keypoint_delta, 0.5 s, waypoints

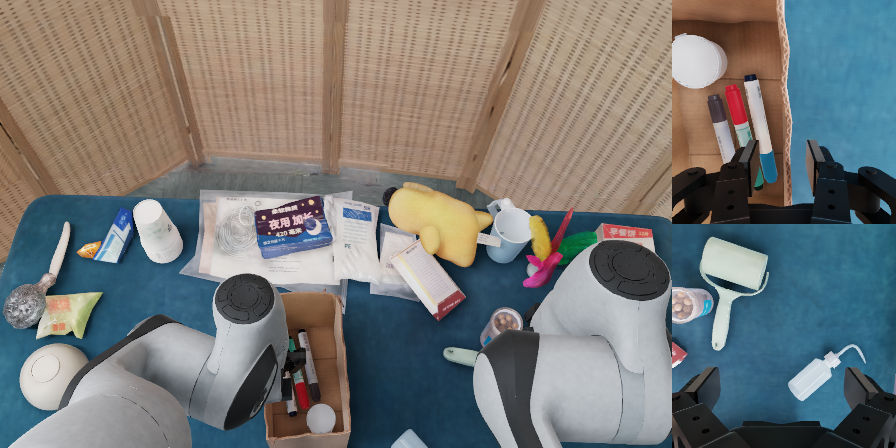R 281 817 229, 3 100 -2, -3 -2 -100, 85. L -96 993 285, 0 100 2, -100 0 -7, 33. Camera 1126, 2 87 50, 100 -2 0

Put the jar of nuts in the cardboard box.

L432391493511509489561487499
